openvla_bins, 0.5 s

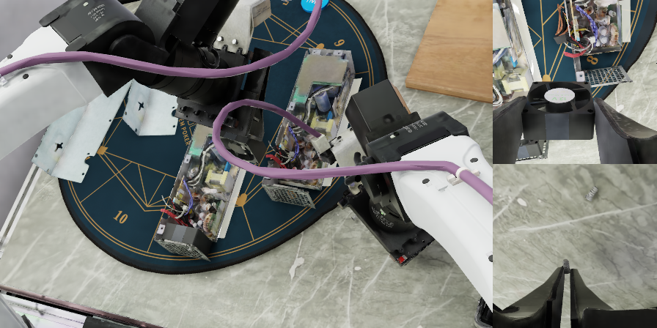R 186 106 655, 4 37 93, 81 -56 19, 5. L -10 -52 686, 47 9 88, 84 27 -48, 54. Camera 701, -31 -46 -83

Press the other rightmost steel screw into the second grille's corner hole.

122 132 123 139 146 173 0 161 138 128 121 118 115 122
